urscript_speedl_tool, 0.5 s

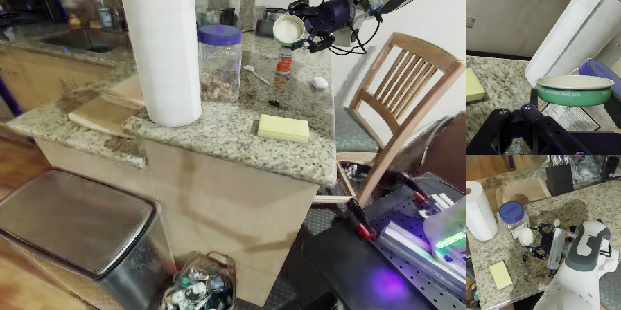R 140 138 614, -87 25 -42, -49 -52 70, 70. Camera 313, 3 66 75, 100 -5 0

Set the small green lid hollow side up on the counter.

speedl(in_tool([-0.079, -0.075, -0.032, 0.04, -0.05, 0.36]), a=5)
rq_move(170)
